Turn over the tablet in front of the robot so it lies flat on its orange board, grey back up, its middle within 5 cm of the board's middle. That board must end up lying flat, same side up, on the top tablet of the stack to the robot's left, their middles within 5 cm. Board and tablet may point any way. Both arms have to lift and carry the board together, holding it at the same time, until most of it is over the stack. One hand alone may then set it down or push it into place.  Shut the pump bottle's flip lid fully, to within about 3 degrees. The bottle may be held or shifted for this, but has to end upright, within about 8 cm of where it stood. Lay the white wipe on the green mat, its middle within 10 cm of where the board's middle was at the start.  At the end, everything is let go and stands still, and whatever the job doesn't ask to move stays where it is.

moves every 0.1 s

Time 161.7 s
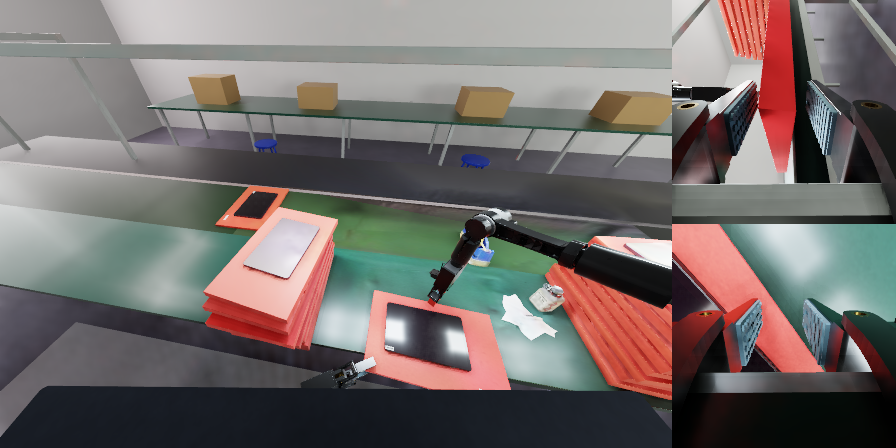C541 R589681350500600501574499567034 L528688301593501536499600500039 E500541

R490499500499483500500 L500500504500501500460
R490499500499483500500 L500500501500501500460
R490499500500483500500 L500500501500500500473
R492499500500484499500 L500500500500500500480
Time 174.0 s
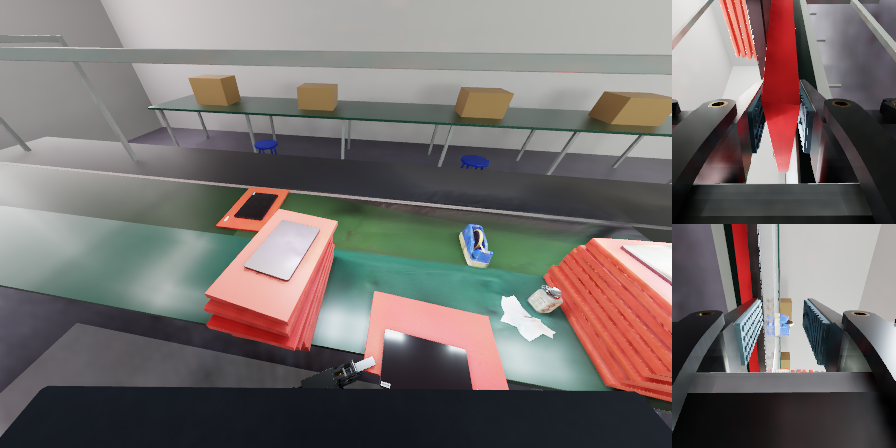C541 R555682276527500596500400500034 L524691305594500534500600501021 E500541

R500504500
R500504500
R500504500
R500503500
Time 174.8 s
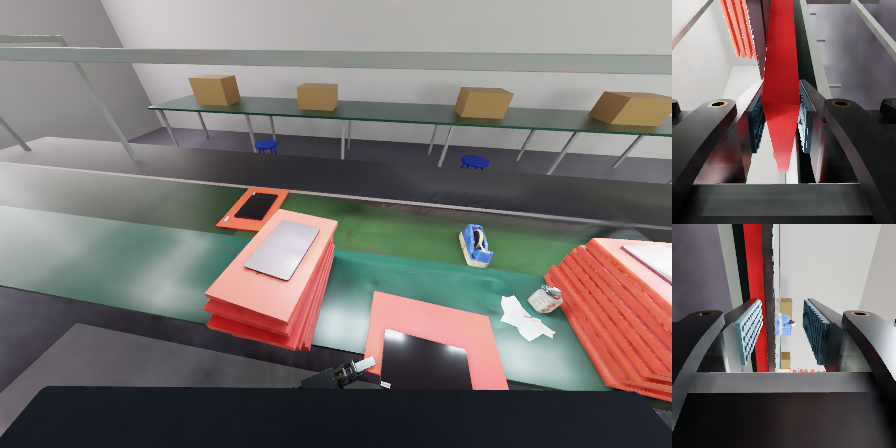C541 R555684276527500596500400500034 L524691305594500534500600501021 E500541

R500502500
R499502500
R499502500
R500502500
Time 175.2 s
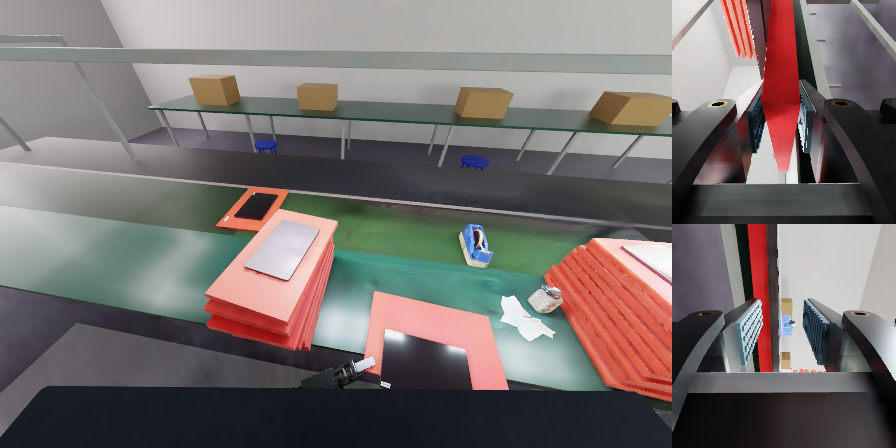C541 R555685276527500596500400500034 L524691305594500534500600501021 E500541

R500502500
R500502500
R500502500
R500502500
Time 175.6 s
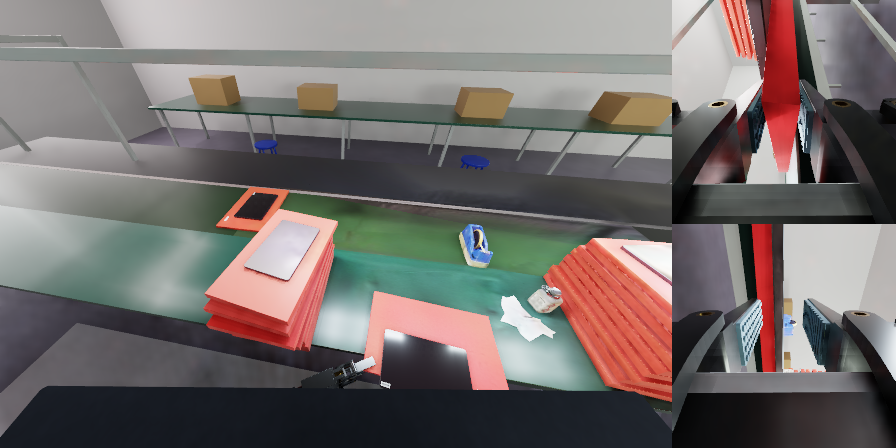C541 R555687276527500596500400500034 L524691305594500534500600501021 E500541

hold
hold
hold
hold
R501500506501501500489
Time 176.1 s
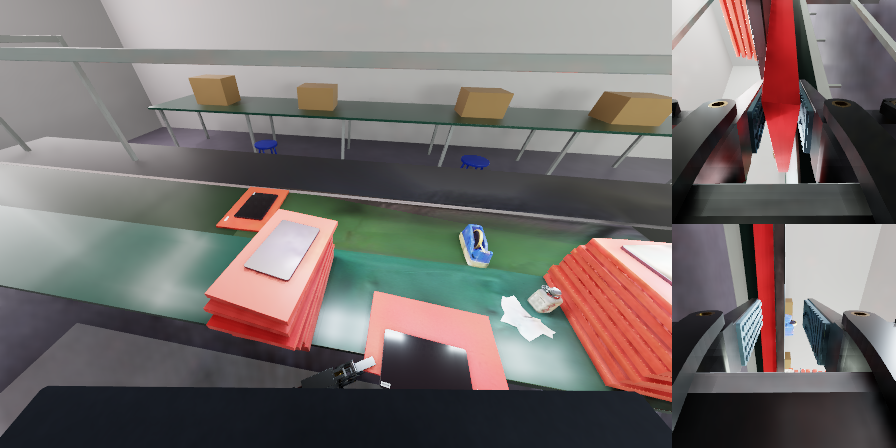C541 R556687276527500596501400500033 L524691305594500534500600501021 E500541

R503500512501501500489
R503500514500500500492
R504500514
R504500513
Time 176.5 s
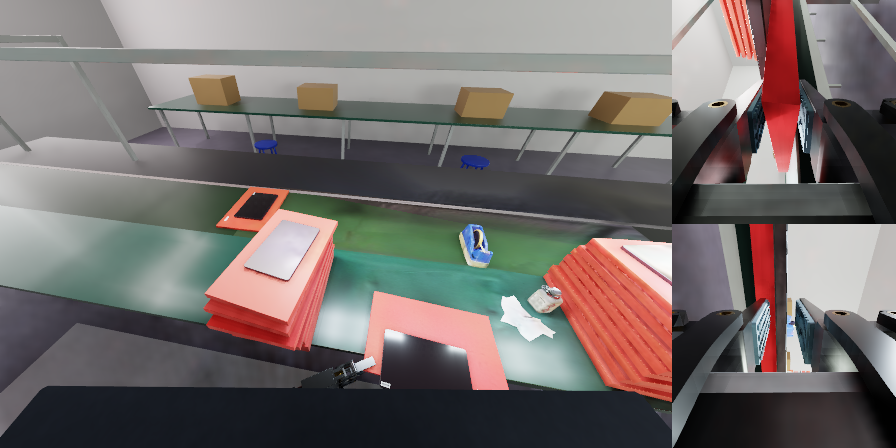C541 R557687282527500596501400500021 L524691305594500534500600501021 E500541

R504501512
R503500509
R502500507
R501500504500501500478
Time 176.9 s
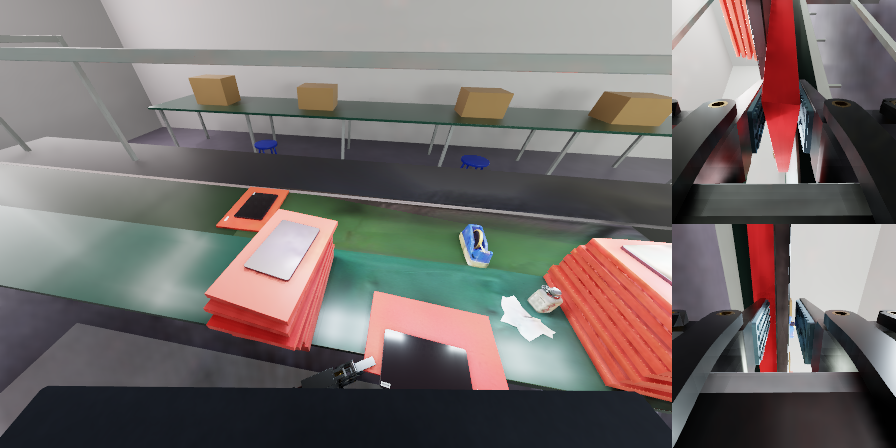C541 R558687285528500596501400500016 L524691305594500534500600501021 E500541

R500500501500501500478
R500500500500500500488
R500499500500500501491
R500499500500500501491
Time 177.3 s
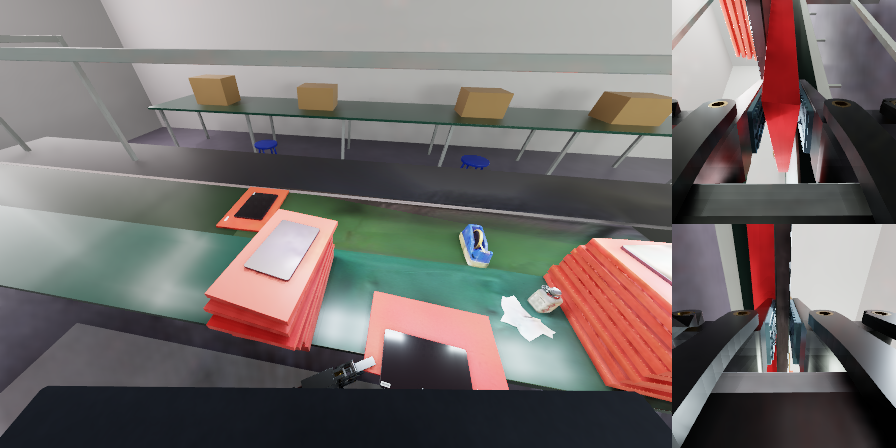C541 R558687286528500596500400500010 L524691305594500534500600500021 E500541

R500500500500500500491
R500495500
R500491500
R501489500499500496491
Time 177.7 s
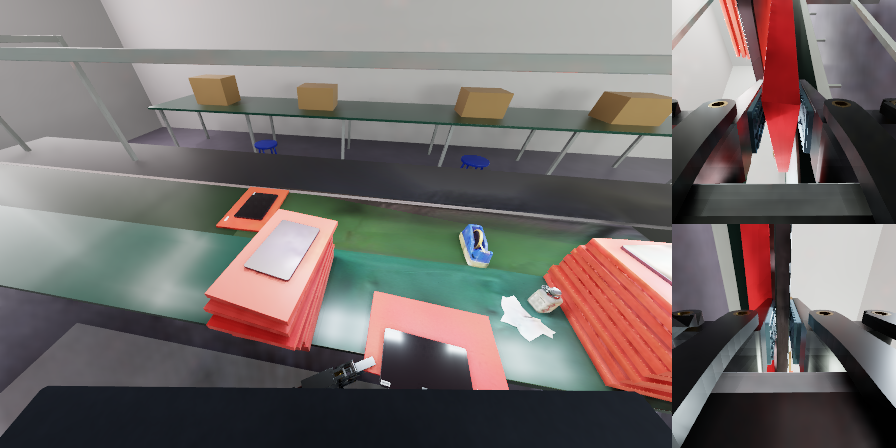C541 R558686286528500596501400500010 L524691305594500534500600500021 E500541

R501486500498500491491
R501485499498500490491
R501487499498500492491
R501487500497500491491
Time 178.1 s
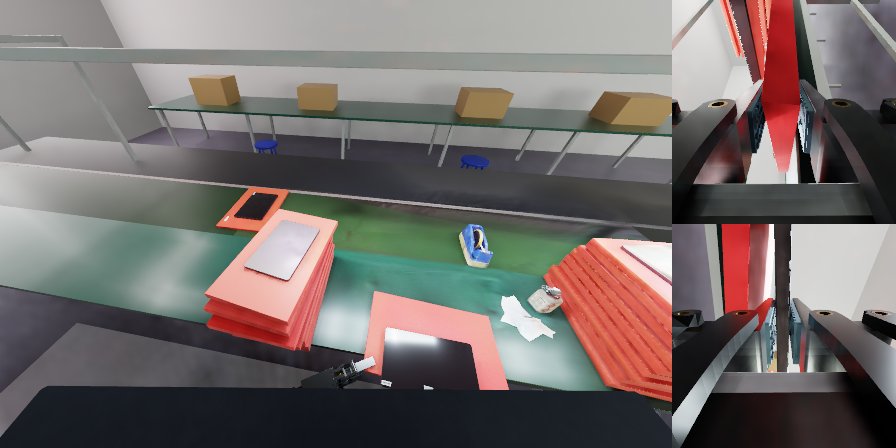C541 R558680286528500596485401505010 L524691305594500534500600500021 E500541

R501486500497500489491
R502486500497500489491
R502485500497500488491
R501485499497500488491
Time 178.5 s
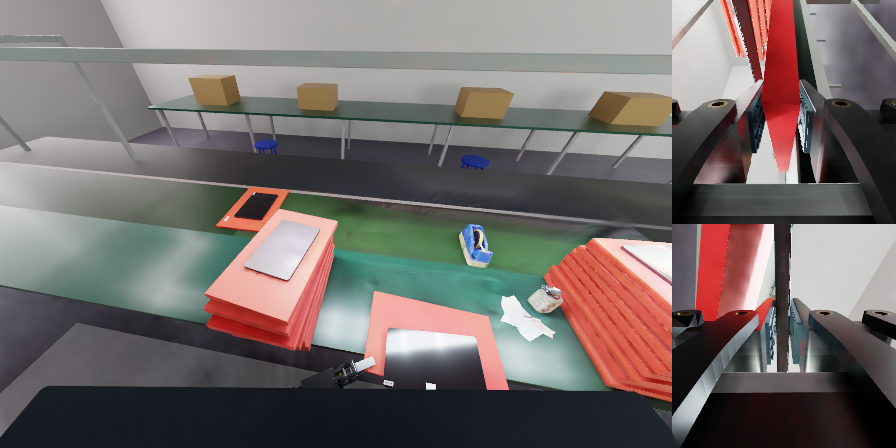C541 R559674286528500596467406510010 L524691305594500534500600500021 E500541

R501486499497500489491
R501486500497500489491
R501486500497500488491
R501487500497500489491
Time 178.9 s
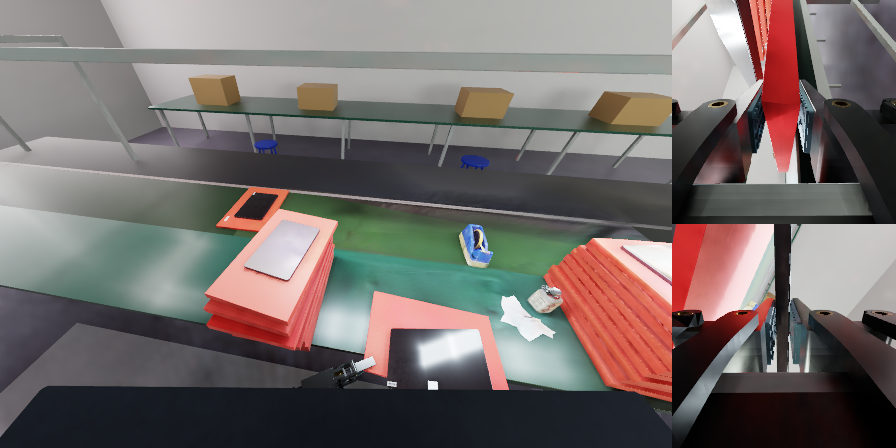C541 R559669286528500596451414515010 L524691305594500534500600500021 E500541

R502487500497500488491
R502486499497500486491
R501489499497500490491
R501488500497500489491
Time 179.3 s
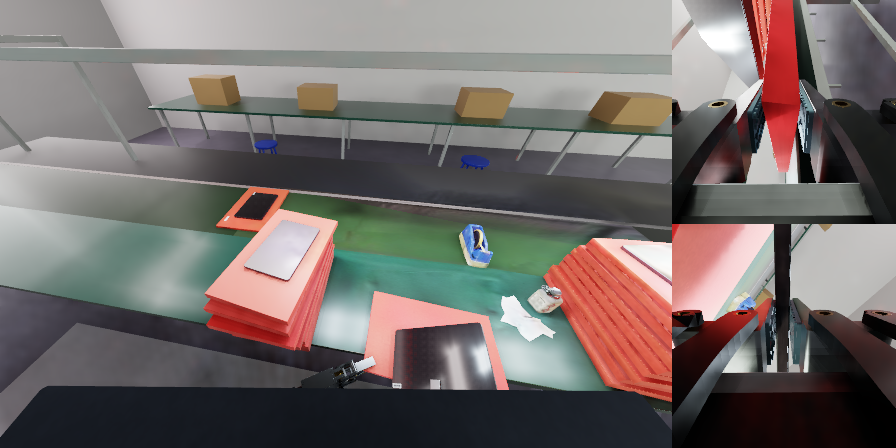C541 R559664285528500596436426519010 L524691305594500534500600500021 E500541

R501486500496500484491
R501490500497500490491
R501491500497500490491
R501488500496500484491
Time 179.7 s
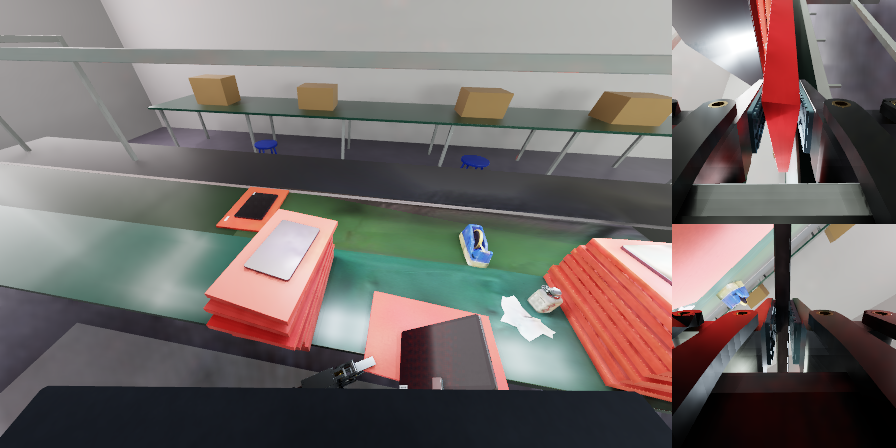C541 R560659285528500596422442523010 L524691305594500534500600500021 E500541

R502487500496500483491
R502489499496500483491
R502490499495500483491
R501491500495500483491
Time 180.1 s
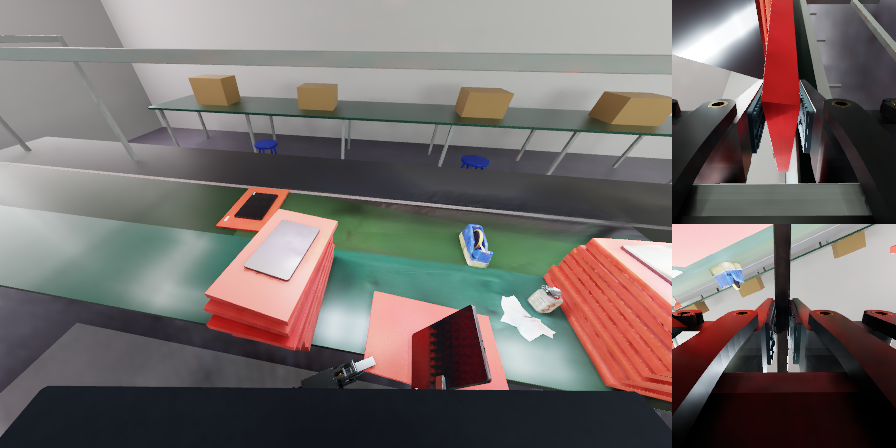C541 R560655285528500596411463526010 L524691305594500534500600500021 E500541

R501493500496500483491
R501494500495500483491
R502495500495500483491
R502497499496500483491
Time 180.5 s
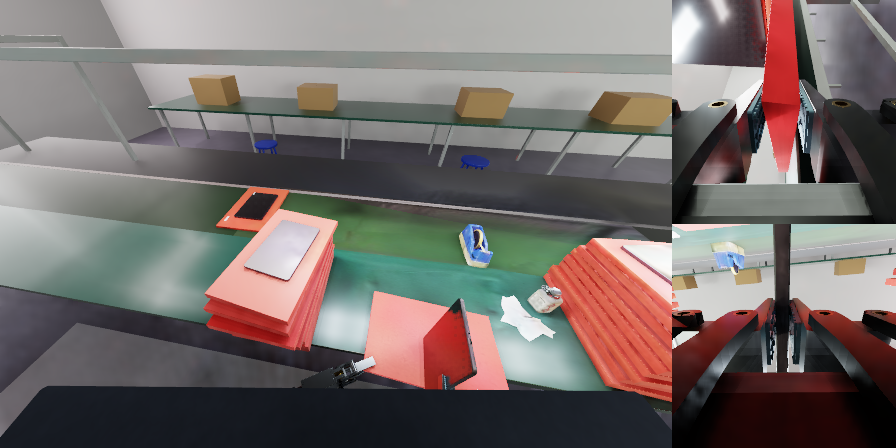C541 R561653285528500596404494528010 L524691305594500534500600500021 E500541

R501499500496500483491
R501500500495500482491
R501501500495500483491
R501502500495500483491
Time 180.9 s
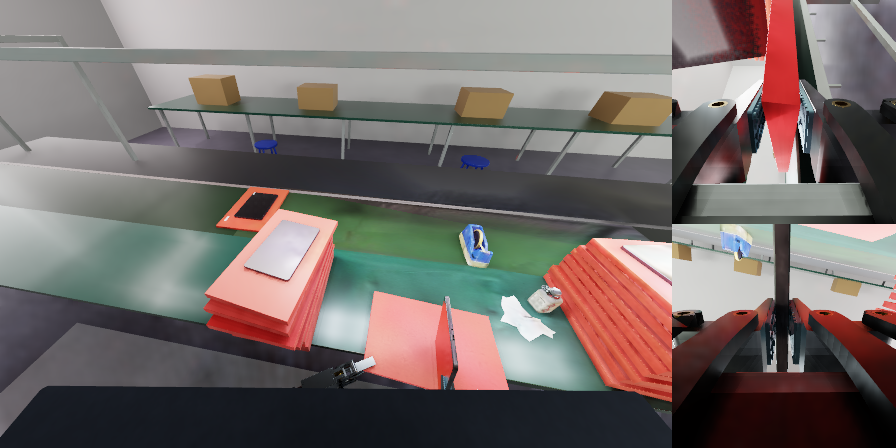C541 R561654285528500596406522527010 L524691305594500534500600500021 E500541

R502504500496500482491
R502506500496500483491
R501507500495500483491
R501508500495500483491
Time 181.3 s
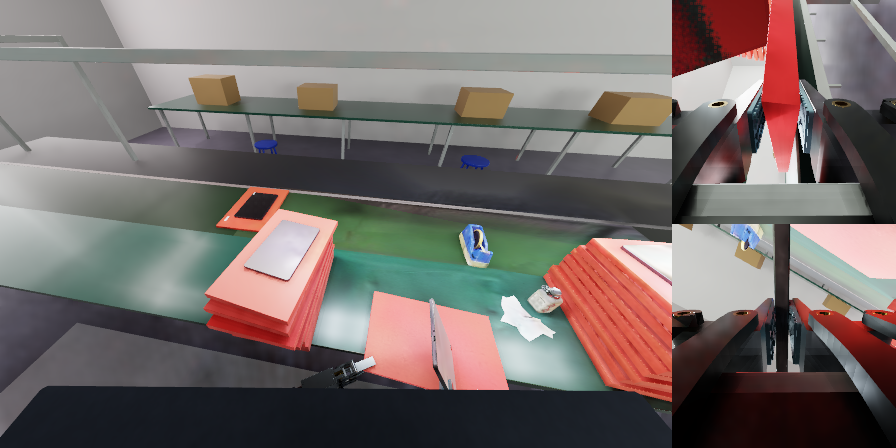C541 R562657284528500596416549524010 L524691305594500534500600500021 E500541

R501510500495500483491
R501511500495500482491
R501512500496500483491
R501512500496500484491
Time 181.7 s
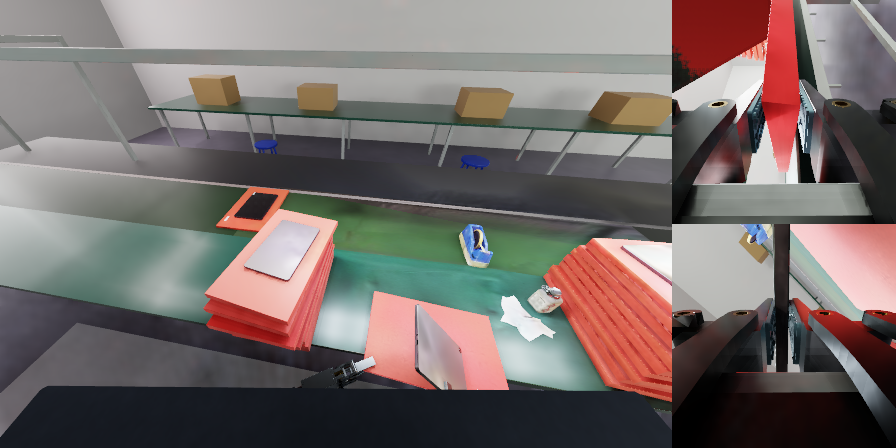C541 R562662284528500596430569520010 L524691305594500534500600500021 E500541

R501507500497500490491
R501507500498500491491
R501511500497500486491
R501509500497500489491
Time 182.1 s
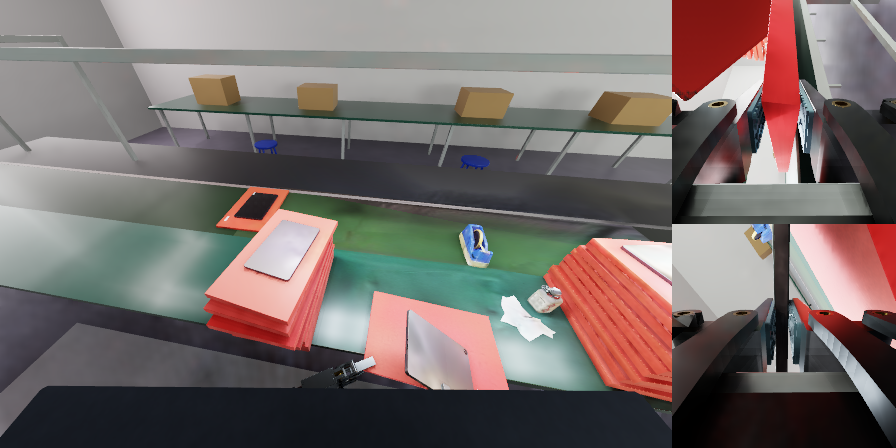C541 R563667284527500596446583515010 L524691305594500534500600500021 E500541

R500509500497500490491
R501512500497500487491
R501510500497500489491
R501510500497500489491
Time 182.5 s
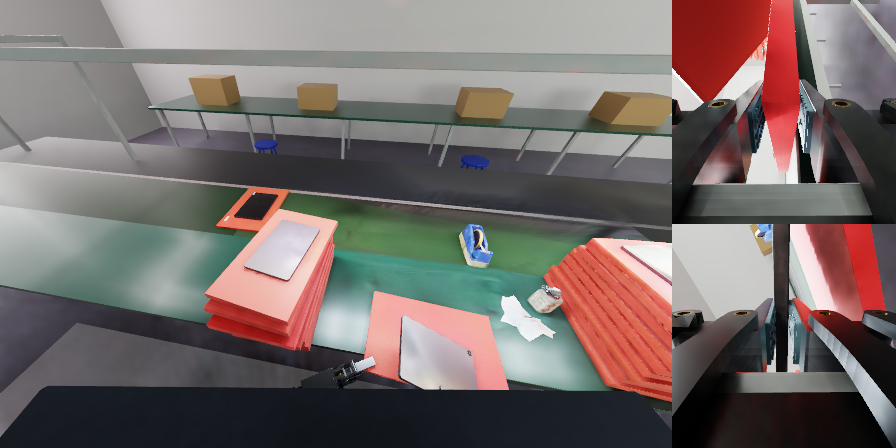C541 R563672284527500596461591511010 L524691305594500534500600500021 E500541

R500512500497500488491
R500511501497500489491
R501510500498500490491
R501509500498500491491
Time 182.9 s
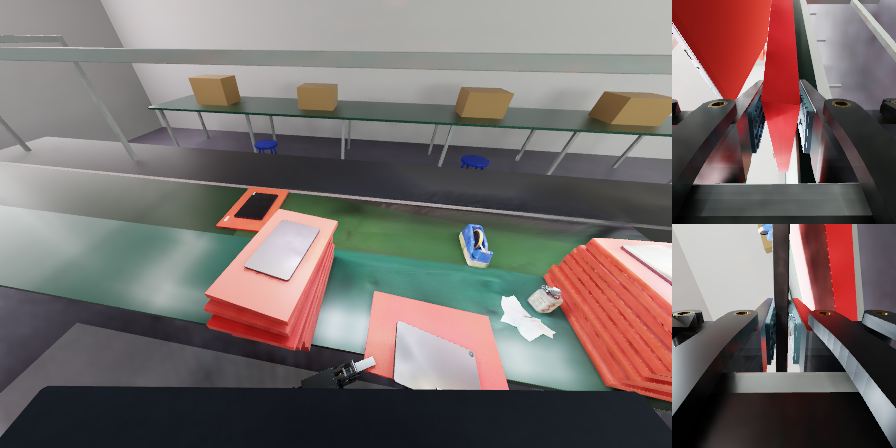C541 R563678284527500596477597507010 L524691305594500534500600500021 E500541

R500508500498500491491
R500508500498500492491
R499505501499500496491
R500504501499500496491
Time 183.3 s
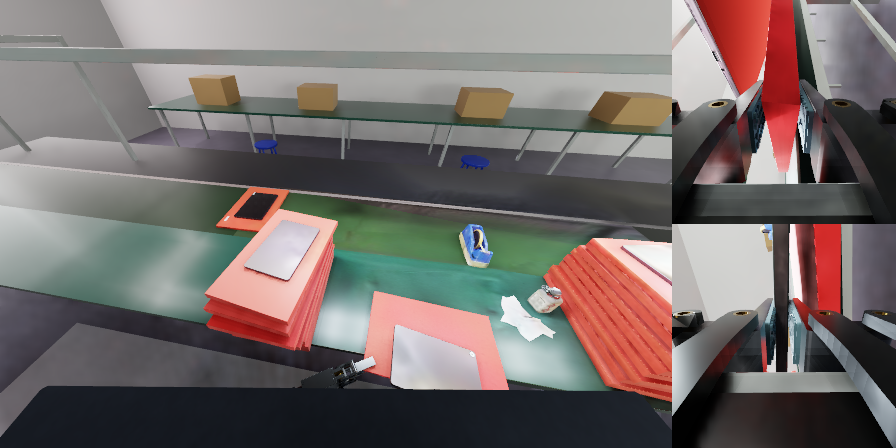C541 R563681284527500596486599504010 L524691305594500534500600500021 E500541

R500504500498500494491
R500505500498500494491
R500505500499500495491
R500504500499501496491
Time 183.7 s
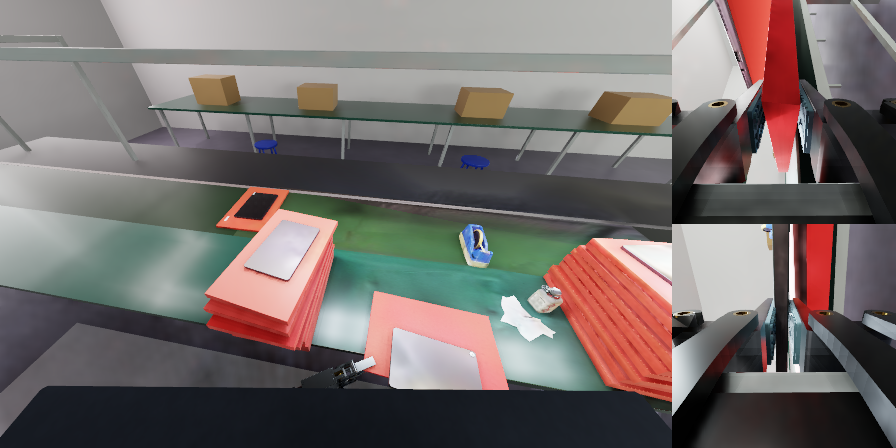C541 R564684284527500596494600501010 L524691305594500534500600500021 E500541

R500503500499501496491
R500502500500500496491
R501502500500500497491
R500501501
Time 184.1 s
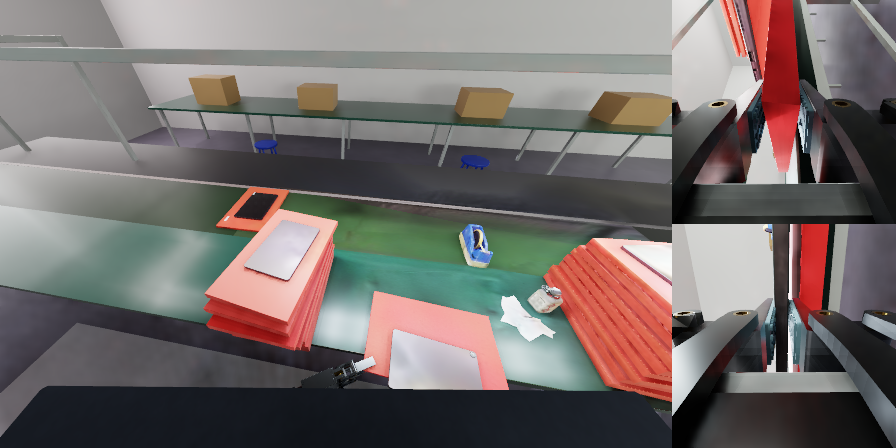C541 R564685284527500596499600501010 L524691305594500534500600500021 E500541

R500501501
R500501500
R500502500
hold
